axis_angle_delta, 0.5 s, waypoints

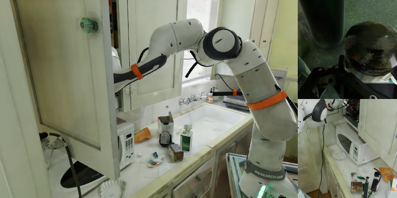R 705 -73 439, 9 -79 -60, -99 -12 1, 68. Camera 251 682 684, 30 -91 -30, -95 -31 0

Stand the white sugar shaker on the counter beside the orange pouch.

position: -0.2 0.2 1.1; rotation: -0.32 -0.61 -0.72 0.4; gripper: 2.9
